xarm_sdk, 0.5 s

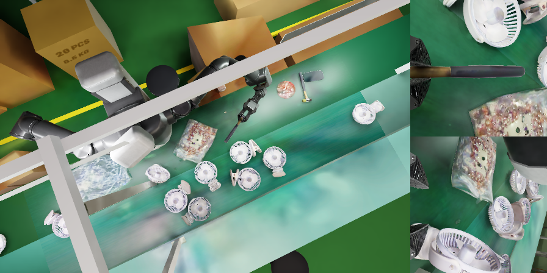R 64 -132 145, 50 71 -50, 82 -57 0, 46. L 117 559 106, 31 -55 -78, -87 -49 -1, 13. Camera 278 221 1441, -12 6 -99, 42 91 0
right.set_servo_cartesian([63.8, -132.5, 145.3, 179.7, -60.2, 55.5])
right.set_gripper_position(426)
left.set_servo_cartesian([117.1, 558.6, 106.0, -179.4, -39.0, -61.0])
left.set_gripper_position(119)

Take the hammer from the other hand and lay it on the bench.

right.set_servo_cartesian([63.9, -132.6, 145.1, 179.5, -60.2, 55.6])
right.set_gripper_position(424)
left.set_servo_cartesian([104.2, 598.5, 42.8, -180.1, -38.2, -59.1])
left.set_gripper_position(0)
